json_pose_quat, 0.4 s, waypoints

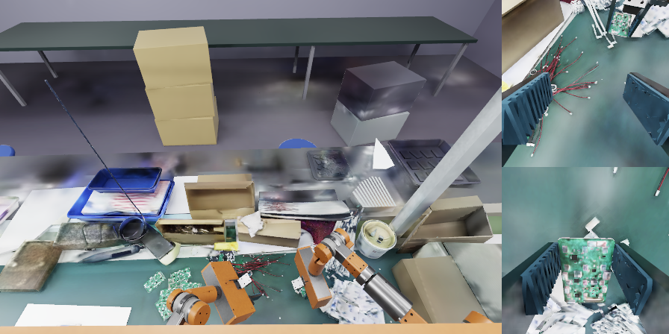R 324 -189 59, 0 0 -100, 97 23 0, 43. L 306 -1 149, 33 -57 -75, -86 -50 0, 61. Base. Camera 60 -1 954, 69 0 -73, -1 -100 0
{"right": {"position": [0.324, -0.189, 0.059], "rotation": [0.001, -0.621, -0.784, 0.002], "gripper": 0.043}, "left": {"position": [0.306, -0.001, 0.149], "rotation": [0.176, 0.811, -0.467, 0.306], "gripper": 0.061}, "base": [0.000, 0.000, 0.000]}

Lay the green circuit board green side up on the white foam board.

{"right": {"position": [0.330, -0.180, 0.071], "rotation": [-0.001, -0.743, -0.669, -0.002], "gripper": 0.000}, "left": {"position": [0.305, -0.001, 0.149], "rotation": [0.178, 0.810, -0.467, 0.307], "gripper": 0.062}}
